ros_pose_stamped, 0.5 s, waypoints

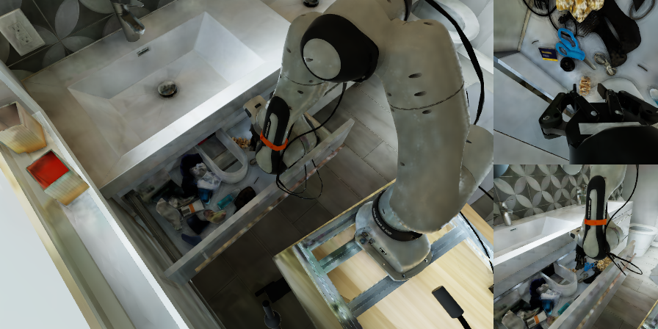R 475 145 -182, 37 7 -93, -78 57 -27, 55. Camera -33 451 789, 39 -22 -89, -49 -87 0
pose: {position: {x: 0.4745, y: 0.1448, z: -0.1823}, orientation: {x: -0.462, y: 0.866, z: -0.056, w: 0.182}}
gripper: {position: 0.0553}

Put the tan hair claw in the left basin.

pose: {position: {x: 0.4759, y: 0.1461, z: -0.1916}, orientation: {x: -0.480, y: 0.858, z: -0.058, w: 0.173}}
gripper: {position: 0.0552}
